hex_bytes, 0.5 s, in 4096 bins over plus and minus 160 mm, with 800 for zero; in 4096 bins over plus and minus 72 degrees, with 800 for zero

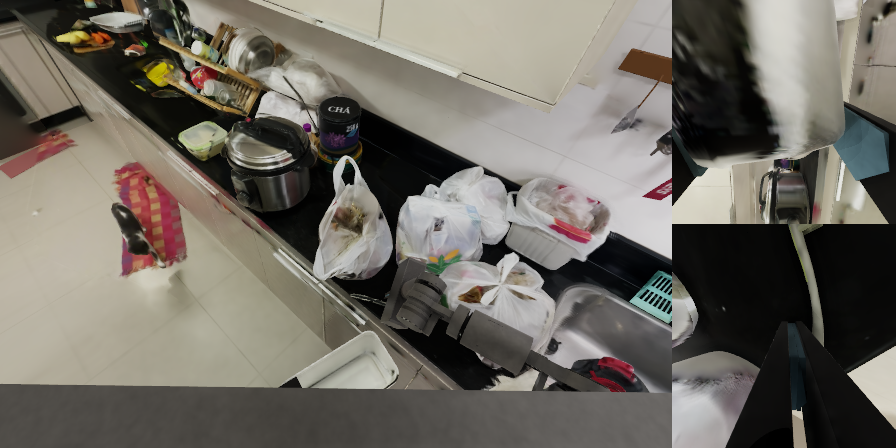R 158 776 394, -9 93 37, -36 31 -88, 0. L -64 647 136, 85 0 53, 0 100 1, 73. Base. Camera 1016, 1 77 64, 100 -1 0

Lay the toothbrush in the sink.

76A86B76971A8847C6FE7800800800800800800410800800800
